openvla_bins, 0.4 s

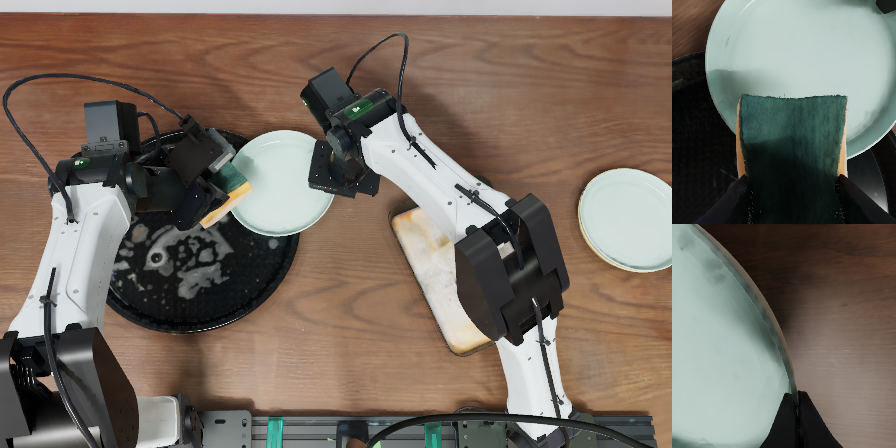R -1 -59 895, -18 26 95, 97 20 13, 2. L -179 -49 820, 46 -4 89, 67 67 -32, 38. Camera 906, 1 -32 -95

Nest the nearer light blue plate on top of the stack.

139 131 133 120 125 132 0 128 128 128 128 128 127 0
